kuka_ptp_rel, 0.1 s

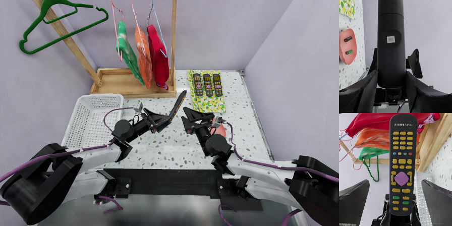R joints 50 81 19 63 32 89, 291 -47 207, 95 31 1, 1 1 -100, 84. L joints -29 85 18 67 24 -91, 269 37 196, 60 -80 1, 1 2 100, 47. Camera 29 26 703, 47 0 -88, 1 -100 0

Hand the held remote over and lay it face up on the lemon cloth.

R: PTP_REL {A1 -0.49, A2 1.41, A3 1.02, A4 0.38, A5 -0.40, A6 -0.03}
R: GRIP(84.4)
L: GRIP(0.5)
